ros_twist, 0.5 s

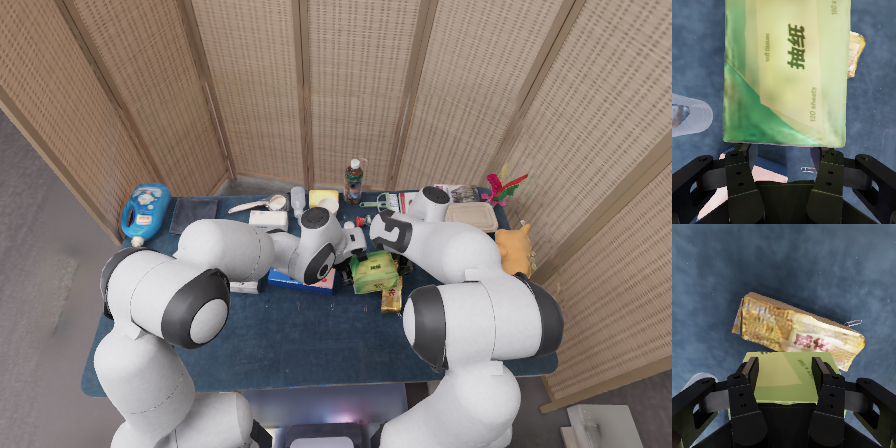R 482 -225 135, -6 16 -99, -98 -21 2, 48. L 454 -79 132, 5 -28 -96, -98 -20 0, 48. Camera -89 -22 1199, 56 -2 -83, 0 -100 2

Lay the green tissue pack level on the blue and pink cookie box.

right_twist: {linear: {x: -0.008, y: 0.113, z: -0.001}, angular: {x: -0.03, y: -0.01, z: -0.17}}
right_gripper: {position: 0.048}
left_twist: {linear: {x: 0.011, y: 0.116, z: 0.000}, angular: {x: 0.03, y: 0.00, z: -0.18}}
left_gripper: {position: 0.048}
